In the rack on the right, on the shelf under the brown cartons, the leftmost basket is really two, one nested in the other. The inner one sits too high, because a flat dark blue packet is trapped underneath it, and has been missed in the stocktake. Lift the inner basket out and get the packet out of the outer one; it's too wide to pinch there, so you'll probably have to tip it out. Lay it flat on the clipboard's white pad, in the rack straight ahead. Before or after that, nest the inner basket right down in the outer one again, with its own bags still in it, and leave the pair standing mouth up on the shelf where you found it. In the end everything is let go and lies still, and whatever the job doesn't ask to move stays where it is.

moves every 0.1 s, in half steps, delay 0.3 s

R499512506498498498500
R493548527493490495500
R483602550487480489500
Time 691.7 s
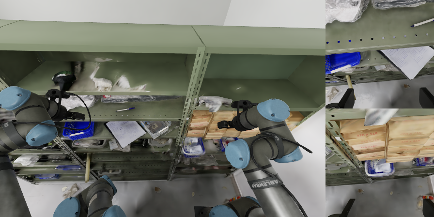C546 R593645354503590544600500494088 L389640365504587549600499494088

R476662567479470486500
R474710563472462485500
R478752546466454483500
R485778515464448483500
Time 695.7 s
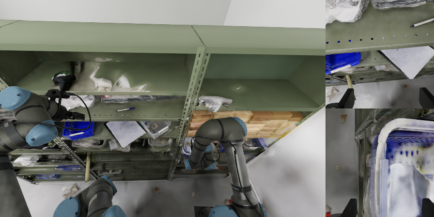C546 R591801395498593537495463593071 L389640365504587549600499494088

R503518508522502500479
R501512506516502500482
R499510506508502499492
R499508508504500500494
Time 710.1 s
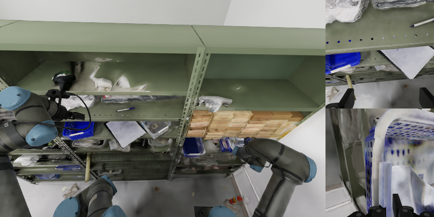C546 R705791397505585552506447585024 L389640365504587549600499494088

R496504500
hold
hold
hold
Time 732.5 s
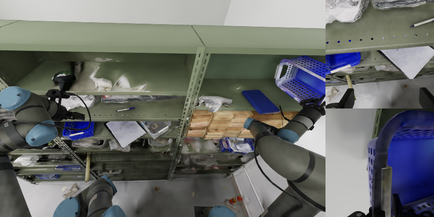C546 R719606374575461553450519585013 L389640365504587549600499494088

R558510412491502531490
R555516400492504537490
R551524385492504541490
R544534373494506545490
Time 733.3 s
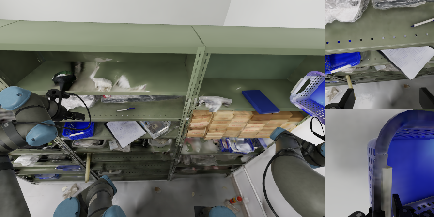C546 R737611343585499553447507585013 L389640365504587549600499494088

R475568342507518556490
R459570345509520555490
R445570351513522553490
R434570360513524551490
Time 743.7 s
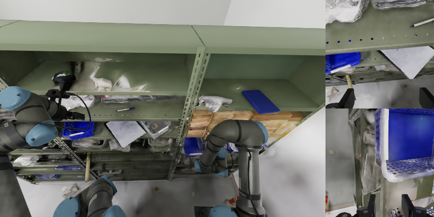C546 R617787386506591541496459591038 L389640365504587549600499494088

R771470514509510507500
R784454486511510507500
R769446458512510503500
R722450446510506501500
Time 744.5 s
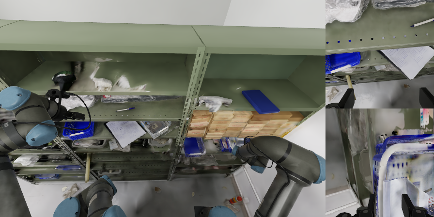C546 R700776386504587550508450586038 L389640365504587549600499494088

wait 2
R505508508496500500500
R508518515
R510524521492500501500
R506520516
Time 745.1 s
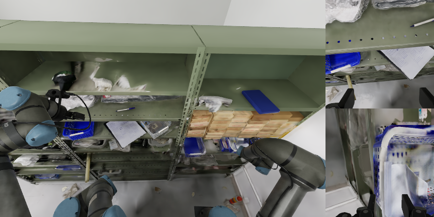C546 R702776385504587550508450586038 L389640365504587549600499494088

R506520516494500501500
R506522516494500501500
R508526521494502501500
R506518516
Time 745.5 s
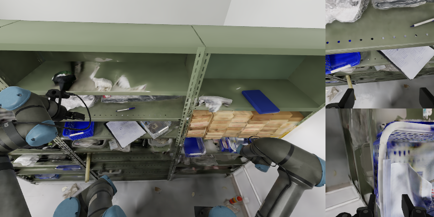C546 R704780388504589546508453588038 L389640365504587549600499494088

R501522514498500500500
R499524512
R499524514
R501522512
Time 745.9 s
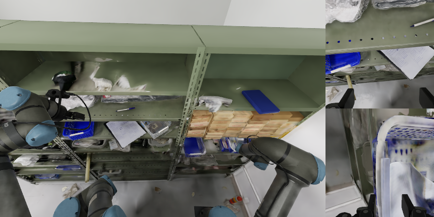C546 R705783391504590544509456589038 L389640365504587549600499494088

R501522512
R501524512
R499524512
R499514508
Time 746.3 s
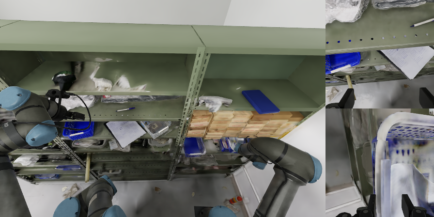C546 R705788393504590544509456590038 L389640365504587549600499494088

R499514508
R501514508
R501516510
R499508506500500500462
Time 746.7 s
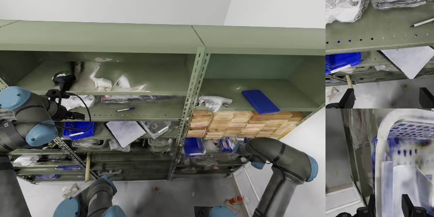C546 R705791395504590544509456590038 L389640365504587549600499494088

R498502502500500500462
R498500500500500500464
R498500500500500500480
R498500500500500500487
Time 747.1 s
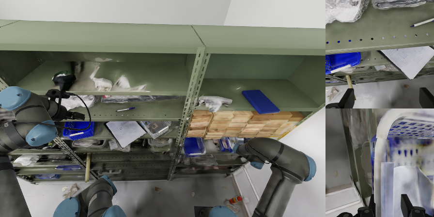C546 R705793396504590544509456590028 L389640365504587549600499494088

R498500500500500500487
R500500500500500500487
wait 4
R496484496506500499490
R491468493512500499490
R491454491516500498490
R495450492518500496490
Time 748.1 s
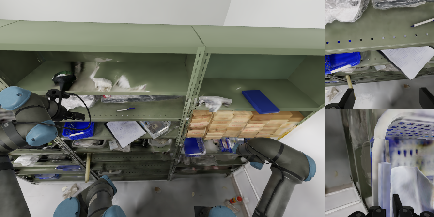C546 R705793396504590544509456589013 L389640365504587549600499494088

R500466496512500497490
R502482498506502497490
R504494502
R504494502
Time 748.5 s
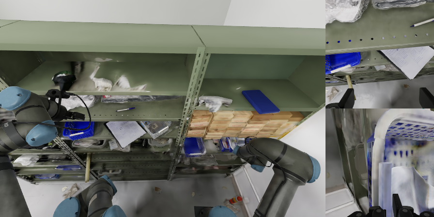C546 R703787394504586551508449585013 L389640365504587549600499494088

R504492504
R504492504
R502494504
R502496502
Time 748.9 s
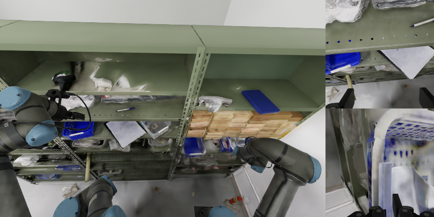C546 R703786393505585552509448585013 L389640365504587549600499494088

hold
hold
hold
hold
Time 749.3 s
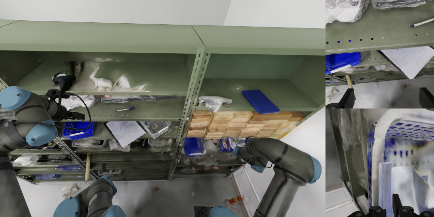C546 R703785394505585553508447584013 L389640365504587549600499494088

R488500499
R476500500500498500490
R466500501
R466502501
R466502501
R466502501502498500490
R466500501
R466500499
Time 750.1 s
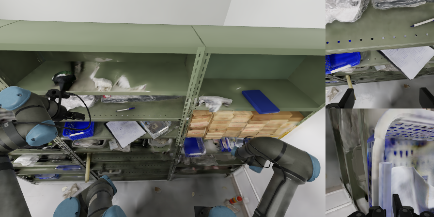C546 R697785394505585553508447585013 L389640365504587549600499494088

R464500501
R466502501
R466502501500498502490
R466502499
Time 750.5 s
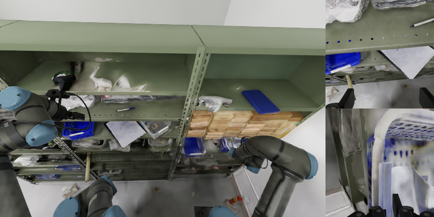C546 R691785394505584553507446584013 L389640365504587549600499494088

R464500500
R464500501500498500490
R466500501
R466502501
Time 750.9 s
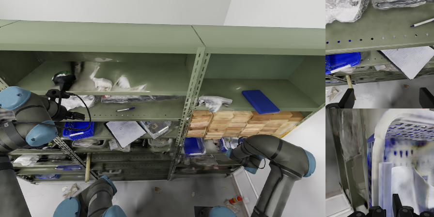C546 R686785394504584554507446584013 L389640365504587549600499494088

R466502499502498500490
R466502501
R466500501
R464502500
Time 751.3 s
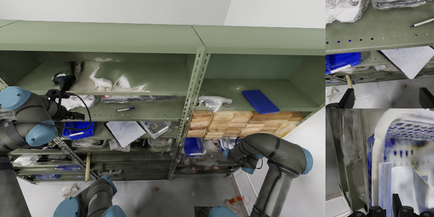C546 R679785394503584554506446584013 L389640365504587549600499494088

R466500499
R466502499500498500490
R466502501
R466502501
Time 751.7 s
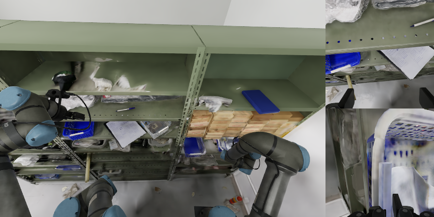C546 R673785394503584555505445584013 L389640365504587549600499494088

R466500501
R466500499500498500490
R464502500
R466502499
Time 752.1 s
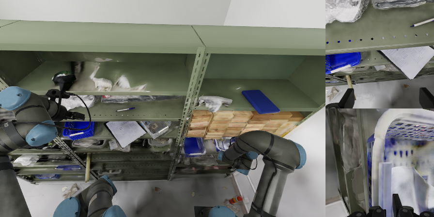C546 R667785395502584555505445584013 L389640365504587549600499494088

R466502501502498500490
R466500499
R464502500
R464506498
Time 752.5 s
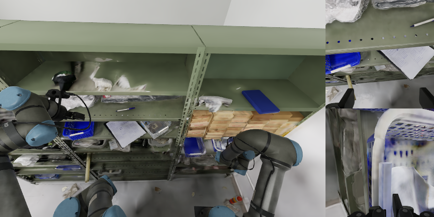C546 R661785395502584555504445583013 L389640365504587549600499494088

R466502499
R466502499500498500490
R466502499
R466502501
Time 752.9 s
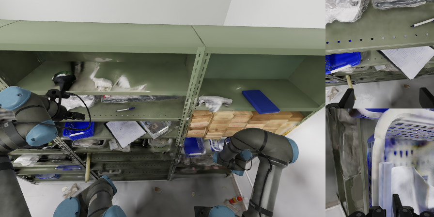C546 R656785395502583556504444583013 L389640365504587549600499494088

R466504499
R466502499500498500490
R466502497
R466504497
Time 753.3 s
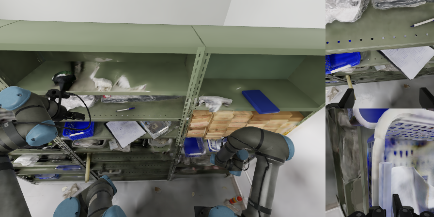C546 R649785395501583556503444583013 L389640365504587549600499494088

R466504499
R466504499500498500490
R466504497
R466504497
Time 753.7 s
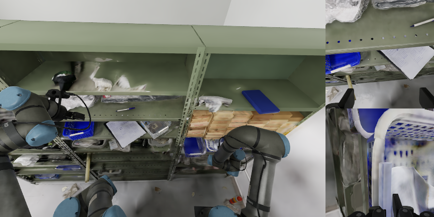C546 R644785395501583556502444583013 L389640365504587549600499494088

R466506497500498500490
R466504497
R466506497
R466506497
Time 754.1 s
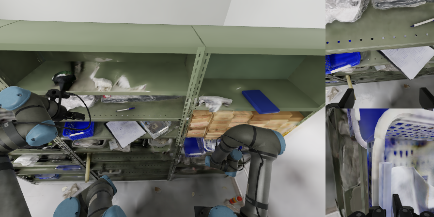C546 R638785395500582557501443582013 L389640365504587549600499494088

R466504497500498500490
R466506497
R466506497
R466506497
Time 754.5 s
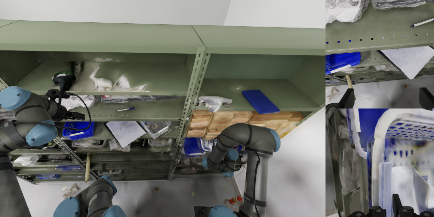C546 R632785396500582557501443582013 L389640365504587549600499494088

R465504495500498500490
R466504497
R466506497
R466506497
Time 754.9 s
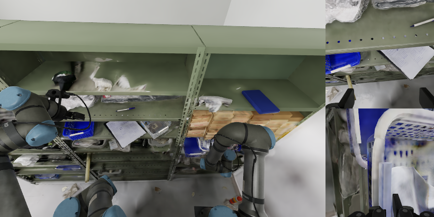C546 R626785396499582557500443582013 L389640365504587549600499494088

R465506495500498500490
R466504497
R468506497
R468506497
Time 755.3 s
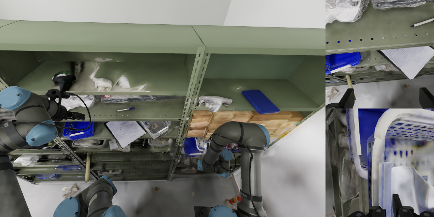C546 R619785396499582558499442582013 L389640365504587549600499494088

R467506495500498500490
R466504497
R466504497
R468504497
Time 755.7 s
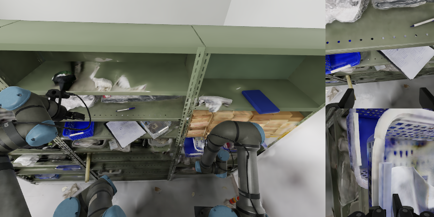C546 R614785396499581558499442581013 L389640365504587549600499494088

R480506496
R482506496
R480506496500498500490
R474504497
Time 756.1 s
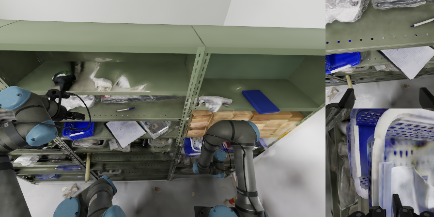C546 R608785396498581558498442581013 L389640365504587549600499494088

R478504496
R482504496
R483504496
R484504498
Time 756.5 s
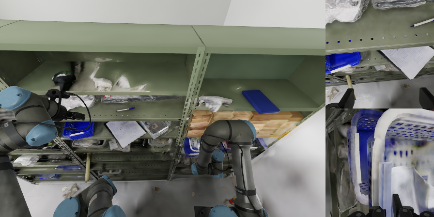C546 R604785396498581559498441581013 L389640365504587549600499494088

R486504497
R488504497
R489504495
R487506495498498500490
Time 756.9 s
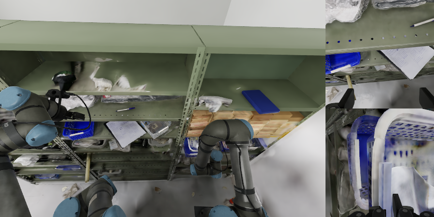C546 R602785396498581559498441581013 L389640365504587549600499494088

R489506495
R490506497
R492504497
R494504497
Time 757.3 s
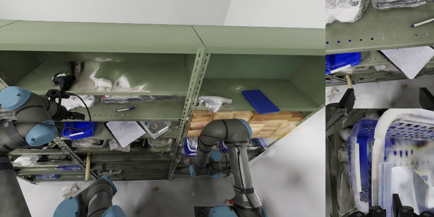C546 R600785396497581558497442581013 L389640365504587549600499494088

R494504497
R494504497
R494504497
R494504497
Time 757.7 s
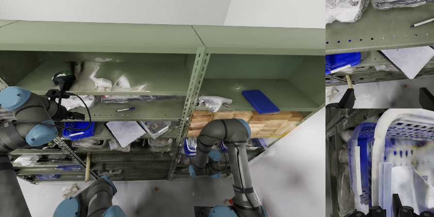C546 R598785396497581558497442581013 L389640365504587549600499494088

R494504497
R494504497
R496504496
R494504497
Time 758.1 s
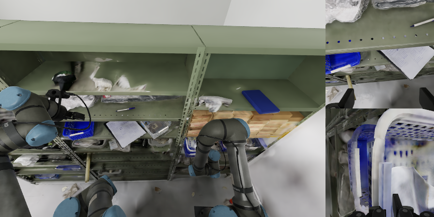C546 R597785396497581558497442581013 L389640365504587549600499494088

R493504495500498500490
R493504495
R498504496
R500504496
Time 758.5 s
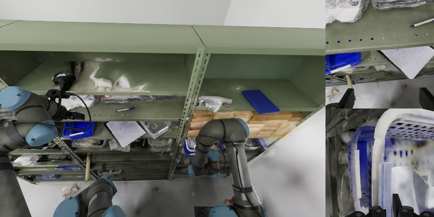C546 R596785396497581558497442581013 L389640365504587549600499494088

R500504496
R500504496
hold
hold
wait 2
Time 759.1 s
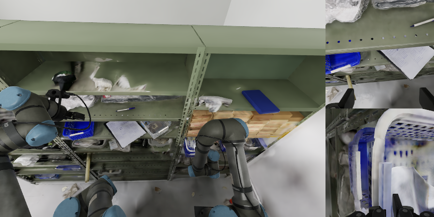C546 R596786396496581558497442581013 L389640365504587549600499494088

R498512504
R497522510498500498490
R495530515
R495530515496500500490
R495530513
R495530513496498500490
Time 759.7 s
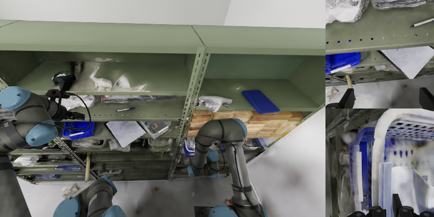C546 R595789397497582558496442582013 L389640365504587549600499494088

R499520508
R499522506494500499490
R501524506492500501490
R499532506490500501490
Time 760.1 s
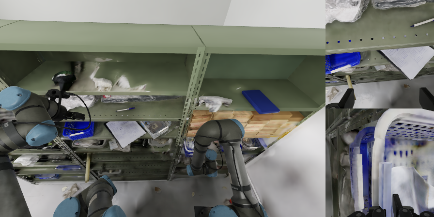C546 R595794399496583556496444583013 L389640365504587549600499494088

R499532506492500501490
R501534506492502499490
R499532506492500499490
R498530504490500499490
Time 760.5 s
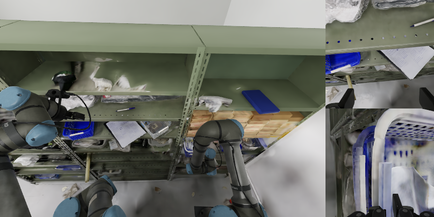C546 R594799400496586551496448586013 L389640365504587549600499494088

R498530502490500501490
R500530502490500501490
R500528502494500501490
R502526502
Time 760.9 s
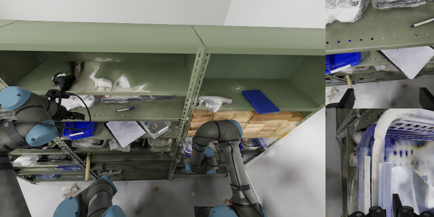C546 R594804401497588547495453588013 L389640365504587549600499494088

R500518500498500500514
R500506502498500500511
R500500500498500500511
hold
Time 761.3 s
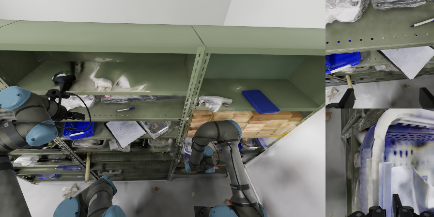C546 R594809401497590544495456590013 L389640365504587549600499494088

hold
hold
hold
hold
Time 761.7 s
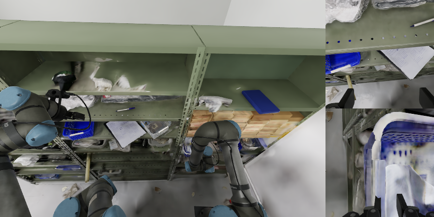C546 R594810401497590543495457590024 L389640365504587549600499494088

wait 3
R501480490
R502458480
R502442464
R502442458
R503442443
R502442436
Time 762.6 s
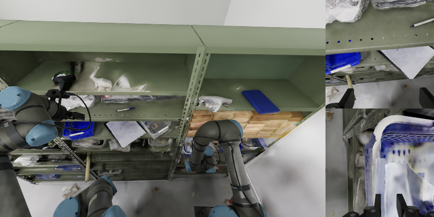C546 R594805399497590543495457590024 L389640365504587549600499494088

R501440428
R501440428
R500462456
R500486482
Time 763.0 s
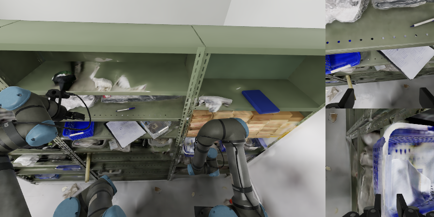C546 R595793387497590543496457590024 L389640365504587549600499494088

hold
hold
hold
hold
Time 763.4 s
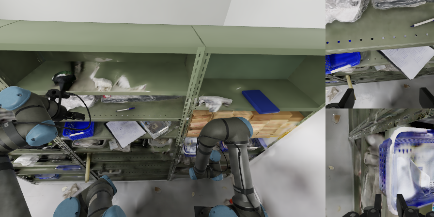C546 R595787381497590543496457590024 L389640365504587549600499494088

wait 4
R531470489504500500500
R562438480508498499500
R588414473512498501505
R586414476512496501505
R586416474510496501507
R586414474510496501500
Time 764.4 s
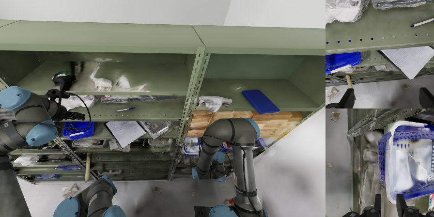C546 R604779378496588547494453588024 L389640365504587549600499494088

R588414473510498501505
R588416473510498501500
R588416473510496501505
R588416473510496501500
